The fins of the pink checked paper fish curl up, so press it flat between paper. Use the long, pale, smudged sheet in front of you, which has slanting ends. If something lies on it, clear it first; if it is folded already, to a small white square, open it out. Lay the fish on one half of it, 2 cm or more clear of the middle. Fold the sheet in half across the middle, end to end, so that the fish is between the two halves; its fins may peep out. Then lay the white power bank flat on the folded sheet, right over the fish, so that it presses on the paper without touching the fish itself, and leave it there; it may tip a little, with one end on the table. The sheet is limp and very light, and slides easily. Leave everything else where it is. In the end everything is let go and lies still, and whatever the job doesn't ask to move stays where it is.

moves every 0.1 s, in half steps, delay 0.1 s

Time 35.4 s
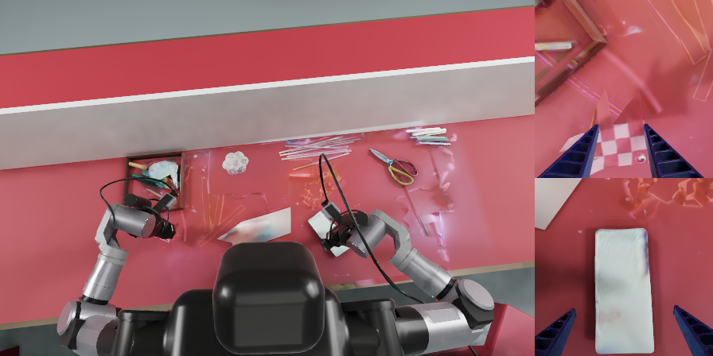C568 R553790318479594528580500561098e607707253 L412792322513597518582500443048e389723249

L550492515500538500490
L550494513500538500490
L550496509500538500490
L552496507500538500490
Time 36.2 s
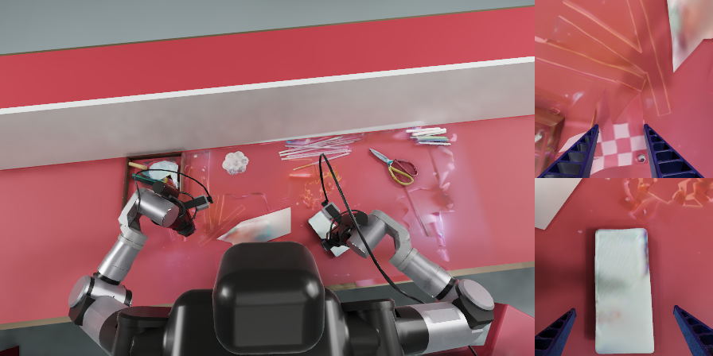C568 R553790318479594528580500561098e607707253 L433791325521597509538500408048e393722261

L552502493500538500490
L554502491500540500490
L552504489500538500490e508490530
L554506485500538500490e508488530
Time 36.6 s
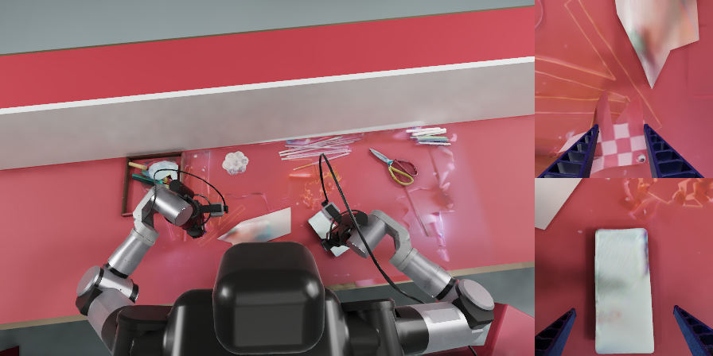C568 R553790318479594528580500561098e607707253 L445792322523597502511500401048e397722266

L548506483500540502490
L552506481500538500490
L552508481500538500490
L552508481500538500490e515486536
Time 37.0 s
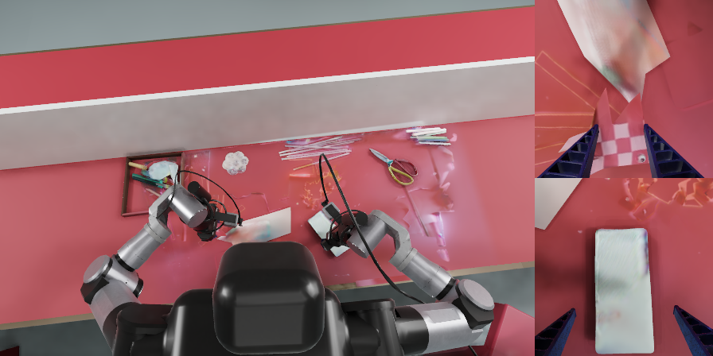C568 R553790318479594528580500561098e607707253 L455793319523597496482500402048e400721272

L552508481500538500490e515480540
L546508483502540502490
L548508481500538502490
L530504490500522500490
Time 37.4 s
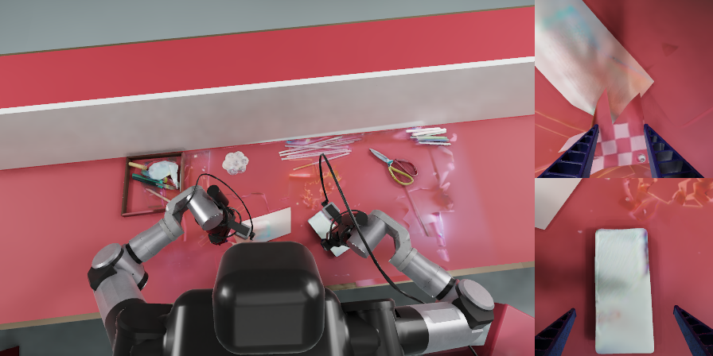C568 R553790318479594528580500561098e607707253 L466795314520597490456500410048e404719278

L522508494500518500490e506476530
L524514492500520500490e509470536
L518514496502520502490
L506516498500510502490
